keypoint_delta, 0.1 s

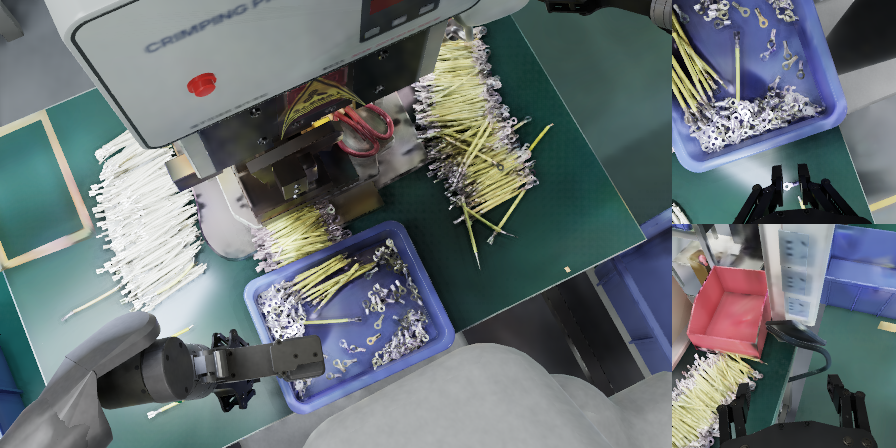R 275 917 521, -62 56 55, 66 0 75, 72. L -102 1011 51, 30 95 6, 15 1 -99, 15. Camera 1061, 0 98 22, 100 0 0

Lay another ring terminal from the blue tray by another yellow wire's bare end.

L530498517486502485498501495
